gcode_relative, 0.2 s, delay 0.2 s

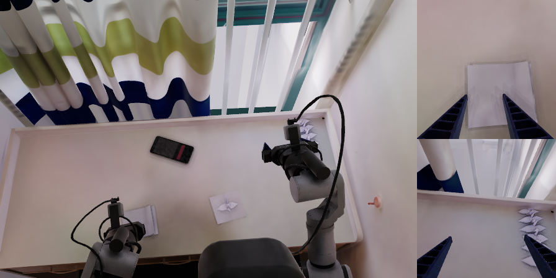R 535 -227 192, 80 11 -59, 13 -99 1, 103. L 340 287 32, 57 3 -82, 13 -99 5, 53. Camera 41 34 1228, 45 -2 -89, -7 -100 -1

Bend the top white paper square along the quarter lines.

T2 G91 G1 X0.0 Y-0.6 Z-0.5 A0.0 B0.0 C0.0 S53.7
